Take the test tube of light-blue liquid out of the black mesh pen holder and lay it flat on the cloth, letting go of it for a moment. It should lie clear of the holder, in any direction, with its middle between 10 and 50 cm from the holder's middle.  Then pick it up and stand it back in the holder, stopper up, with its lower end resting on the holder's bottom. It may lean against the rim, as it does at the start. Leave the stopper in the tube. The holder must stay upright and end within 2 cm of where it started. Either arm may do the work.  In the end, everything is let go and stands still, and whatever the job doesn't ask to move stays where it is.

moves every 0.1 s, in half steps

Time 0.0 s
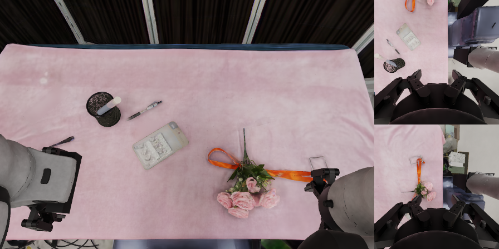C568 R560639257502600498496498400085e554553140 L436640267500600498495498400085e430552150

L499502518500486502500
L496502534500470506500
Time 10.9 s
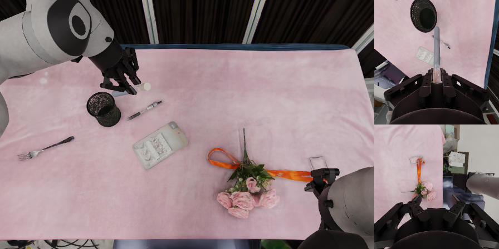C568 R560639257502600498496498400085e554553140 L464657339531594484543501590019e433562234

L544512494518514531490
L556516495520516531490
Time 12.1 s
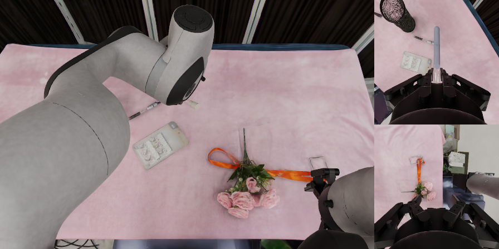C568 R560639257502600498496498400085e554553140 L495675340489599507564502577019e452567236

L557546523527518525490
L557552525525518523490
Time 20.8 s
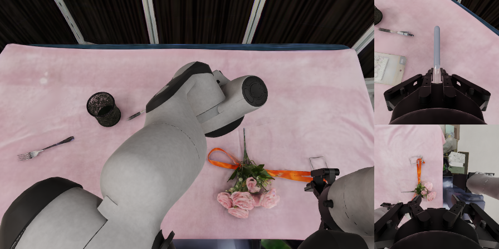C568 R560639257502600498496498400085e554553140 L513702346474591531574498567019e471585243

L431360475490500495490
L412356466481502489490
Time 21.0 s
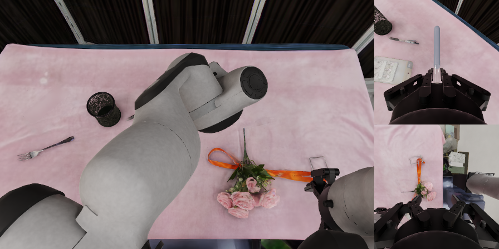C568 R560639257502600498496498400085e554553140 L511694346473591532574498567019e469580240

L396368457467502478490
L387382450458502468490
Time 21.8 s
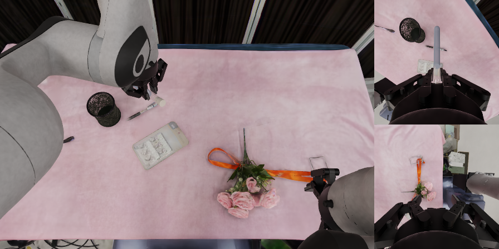C568 R560639257502600498496498400085e554553140 L470661336502600494572503569019e441559230

L442448469470506463490
L475462481479506471490
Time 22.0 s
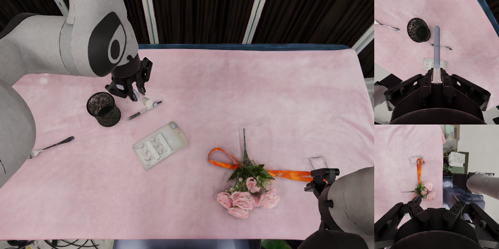C568 R560639257502600498496498400085e554553140 L463658334508599486573504569019e438558229

L475464485478504469490
L469462486476504467490
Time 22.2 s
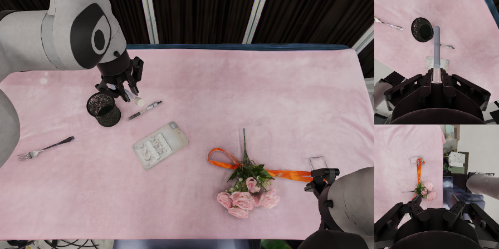C568 R560639257502600498496498400085e554553140 L459656332512598481572504569019e436558230

L459460486474504465490
L448462493474504463490
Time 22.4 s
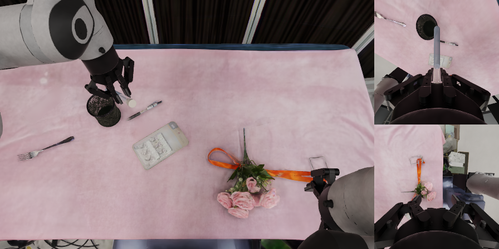C568 R560639257502600498496498400085e554553140 L456654330516596476573505569019e435558230

L452470500476504463490
L462480506478504465490
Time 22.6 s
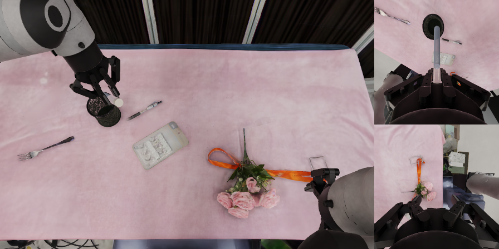C568 R560639257502600498496498400085e554553140 L448650327523592469572505569019e431559231

L476488509482506469490
L497494514487506475490
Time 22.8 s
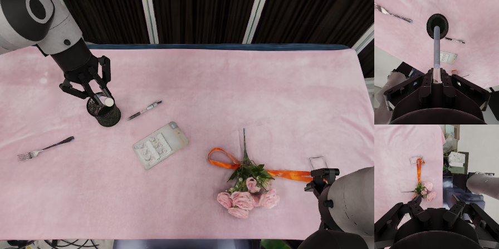C568 R560639257502600498496498400085e554553140 L444650327527590465572505569019e429561233

L505494516491506476490
L509492516493504478490
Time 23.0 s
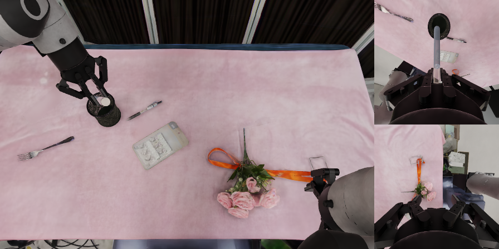C568 R560639257502600498496498400085e554553140 L443650327528589463573506569019e428562235

L507490514495504480490
L503488512497504480490
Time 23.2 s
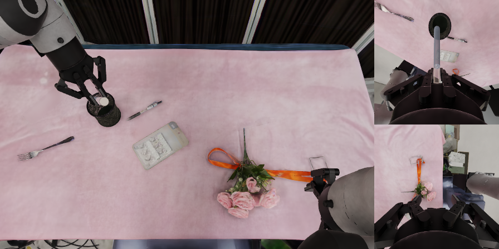C568 R560639257502600498496498400085e554553140 L442650326529588462573506569019e428563236

L503488512497504480490
L503490512497504480490
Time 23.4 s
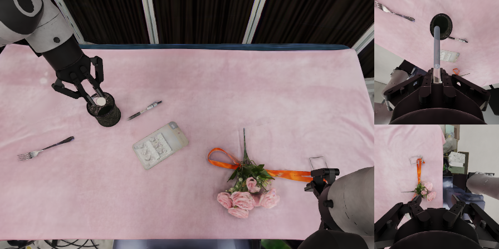C568 R560639257502600498496498400085e554553140 L440650326530587461573506568019e427563236

L503490512497504480490
L509492514499504480490
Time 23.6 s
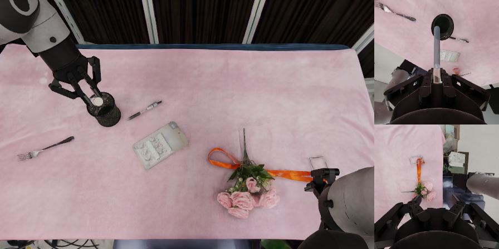C568 R560639257502600498496498400085e554553140 L439649326530587460573506569019e427563236

L513494515499504482490
L519494515501504482490
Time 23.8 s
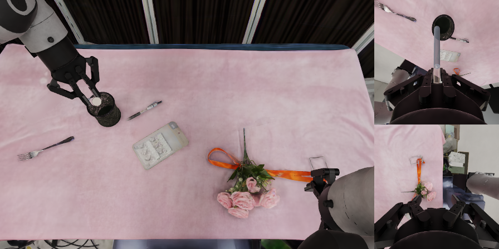C568 R560639257502600498496498400085e554553140 L438649326531586460573506569019e426563236

L521492515501504484490
L521492515501504484490
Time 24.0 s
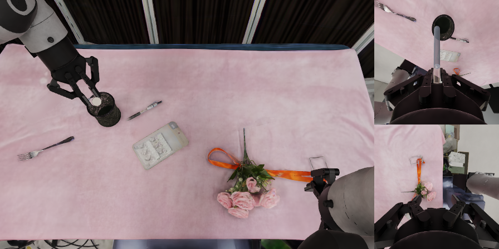C568 R560639257502600498496498400085e554553140 L438649326531586460573505568019e426564237

L521492515501504484490
L517494513499504486490
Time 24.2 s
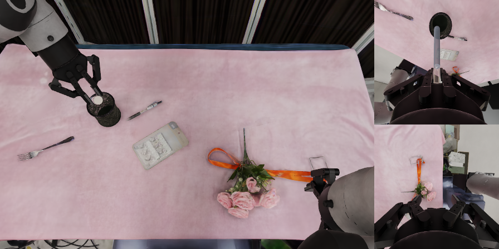C568 R560639257502600498496498400085e554553140 L440649327534585460573503568019e426564237

L508498510499504490490
L504500506
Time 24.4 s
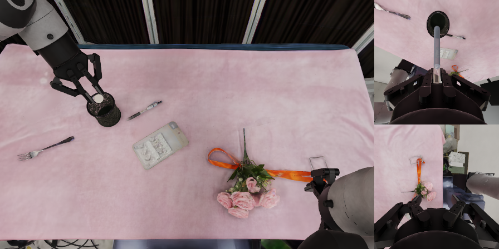C568 R560639257502600498496498400085e554553140 L440648327535584460574501567019e426565238

hold
hold
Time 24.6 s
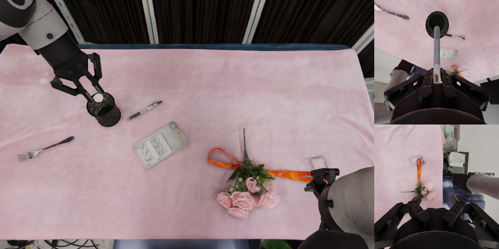C568 R560639257502600498496498400085e554553140 L440649328536584459574500567019e426566239

L504496498
L502496498
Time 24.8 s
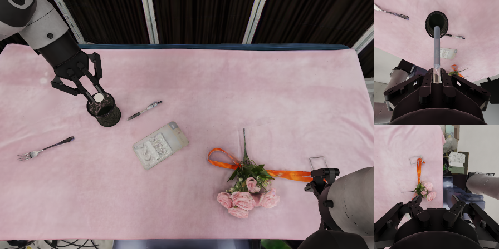C568 R560639257502600498496498400085e554553140 L441649328536584459575500567019e426566239

L502498496
hold
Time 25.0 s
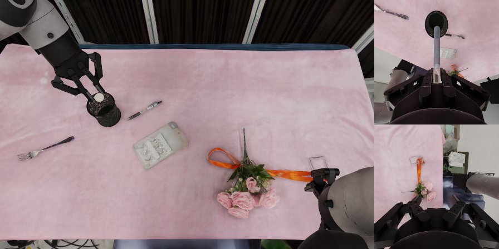C568 R560639257502600498496498400085e554553140 L441649328536584459575500567019e426566239

L498500496
L498500496
L500500496
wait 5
L496518500
L492536504
L489564513496498498490
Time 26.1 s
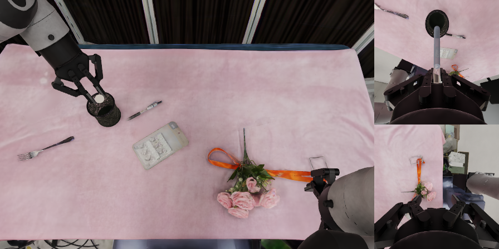C568 R560639257502600498496498400085e554553140 L441650327537583459574500567019e425566239

L483586521496498496490
L485582525
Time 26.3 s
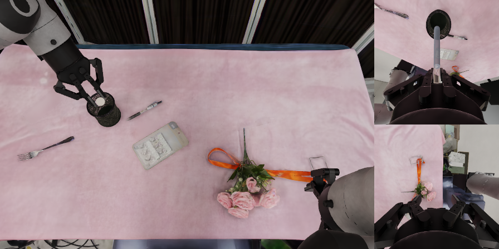C568 R560639257502600498496498400085e554553140 L440655327537583458574501568019e425568241

L485586529
L488576533
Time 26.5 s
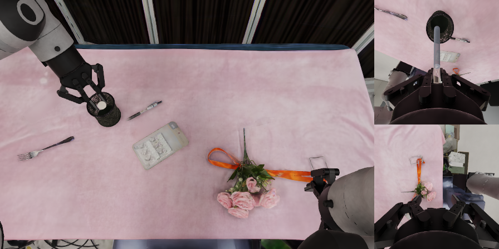C568 R560639257502600498496498400085e554553140 L439661328538582457573502568019e424570243

L490566533502502496490
L492550532
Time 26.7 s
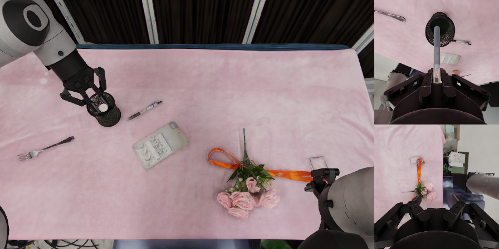C568 R560639257502600498496498400085e554553140 L438666328538582456573502568019e424572245

L492544532
L492540532
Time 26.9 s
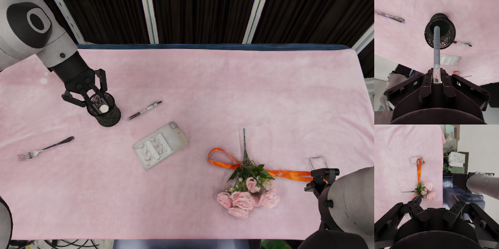C568 R560639257502600498496498400085e554553140 L438668329538581456573502568019e424574246

L492536530
L491534528
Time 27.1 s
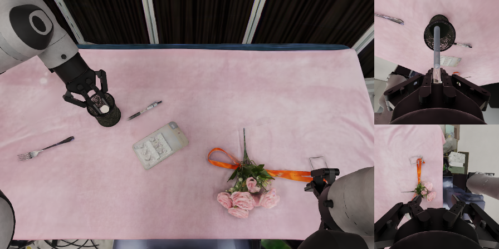C568 R560639257502600498496498400085e554553140 L438670330538581456573502568019e423575247

L491532528
L493526526
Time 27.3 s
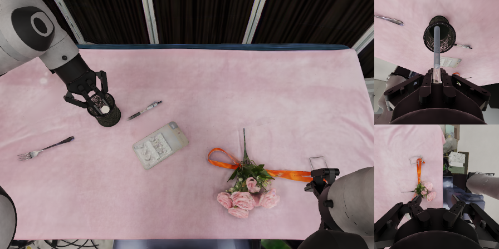C568 R560639257502600498496498400085e554553140 L437672330538581456573502568019e423575248

L493526526
L493526526
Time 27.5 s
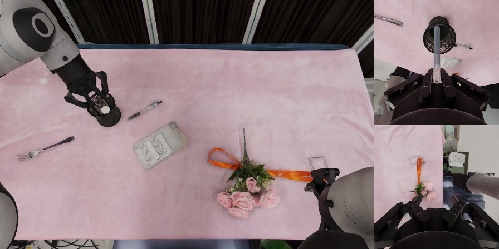C568 R560639257502600498496498400085e554553140 L437673330538581456573502568019e423576248

L493526526
L493524524
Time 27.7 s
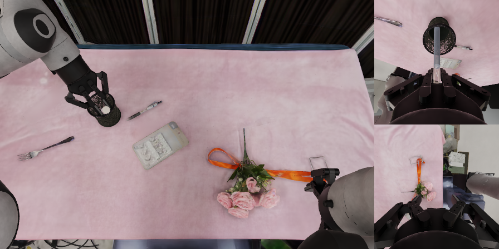C568 R560639257502600498496498400085e554553140 L437674331538581456573502568019e423576249

L493520524
L493516522
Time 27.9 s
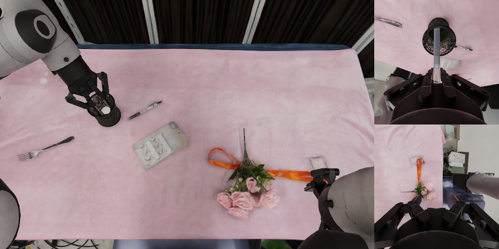C568 R560639257502600498496498400085e554553140 L437674331539581456573502568019e423577249

L493514522
L495512522
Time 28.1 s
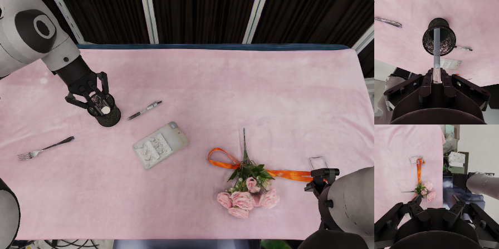C568 R560639257502600498496498400085e554553140 L437675331539581456573502568019e423577249

L495512522
L497512518
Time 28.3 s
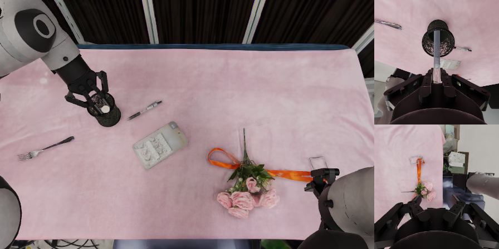C568 R560639257502600498496498400085e554553140 L436675332539581457574501568019e423578250

L499510514
L500506508
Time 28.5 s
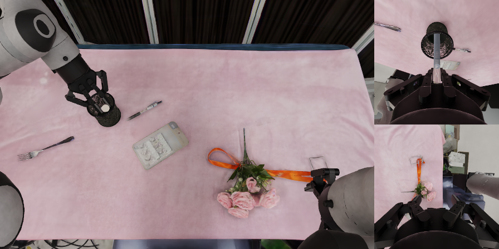C568 R560639257502600498496498400085e554553140 L436676333539581457574500567019e423579251

L502502504
L504498500
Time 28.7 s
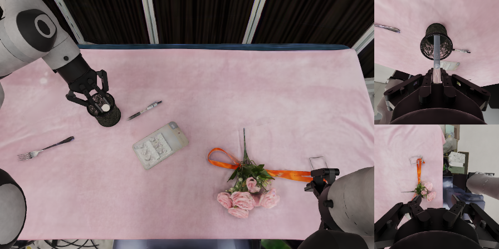C568 R560639257502600498496498400085e554553140 L436677334539582457574500567019e423580251

L502494498
L502494496
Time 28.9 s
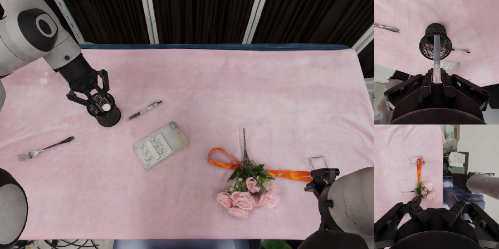C568 R560639257502600498496498400085e554553140 L436677334539582457574500567019e423580251

L500496494
L498496494
L498496494
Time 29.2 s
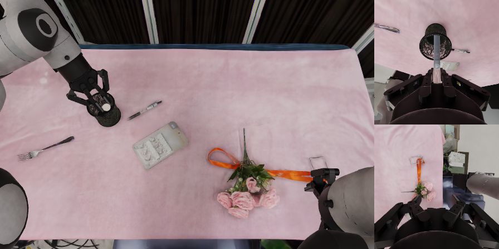C568 R560639257502600498496498400085e554553140 L436677334539582457574500567019e423580251

L500496494
L502496494
L502496494
L502496494
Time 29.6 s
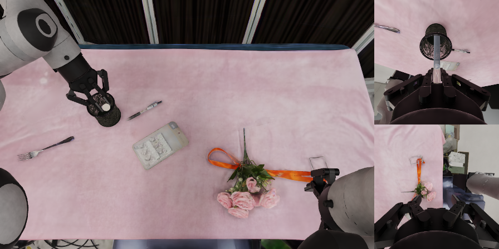C568 R560639257502600498496498400085e554553140 L436677334539582457574500567019e423580251

L502496494498500500528
L502496494500500500528
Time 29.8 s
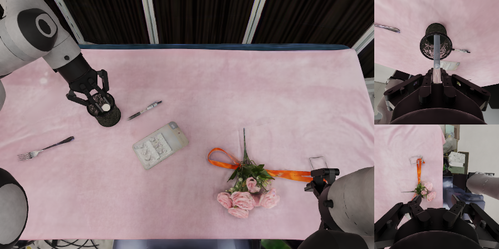C568 R560639257502600498496498400085e554553140 L436676334539582457574500567023e423580251

L500496496500500500528
L500498496500500500519
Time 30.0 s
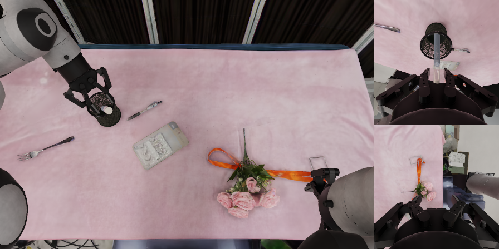C568 R560639257502600498496498400085e554553140 L436676334539582457574500567040e423580251

L500500496500500500507
L500502496
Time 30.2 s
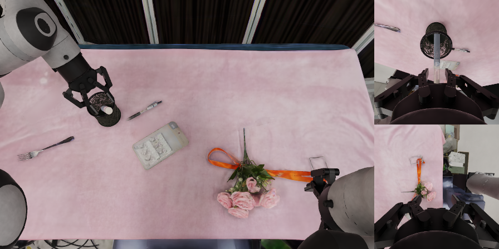C568 R560639257502600498496498400085e554553140 L436676334539582457574500567047e423579251

L500504498
hold
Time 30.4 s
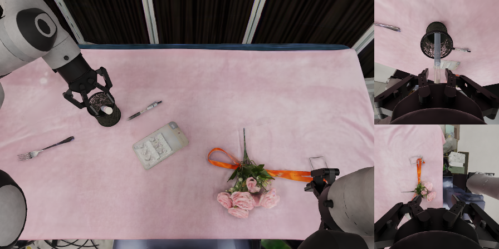C568 R560639257502600498496498400085e554553140 L436676333539581457574500567047e423579251

hold
hold
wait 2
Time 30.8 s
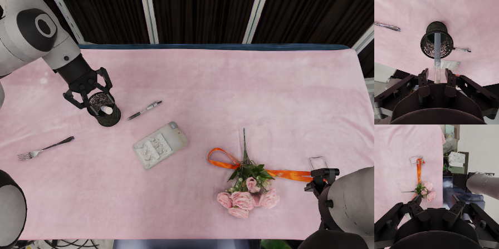C568 R560639257502600498496498400085e554553140 L436676333539581457574500567047e423579251

L493478510500500500522
L487456517500500500522
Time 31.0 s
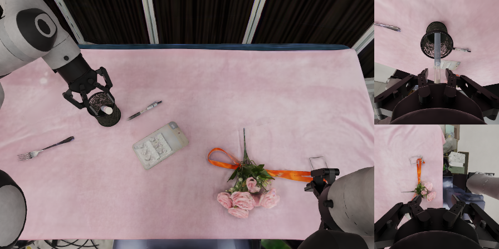C568 R560639257502600498496498400085e554553140 L436675333539581457574500567055e423579251

L485416519500500500536
L483382521500500500524
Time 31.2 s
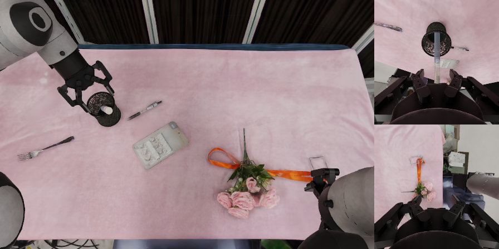C568 R560639257502600498496498400085e554553140 L435670334539582457575499567077e423578250

L487382517500500502514
L491396512
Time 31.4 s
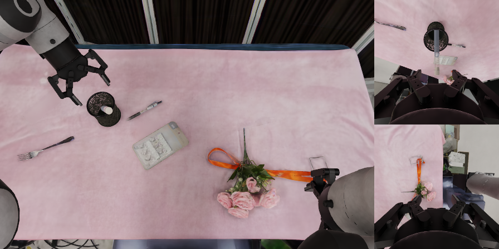C568 R560639257502600498496498400085e554553140 L434660336539582458575499566085e423577249

L494438508
L496474504
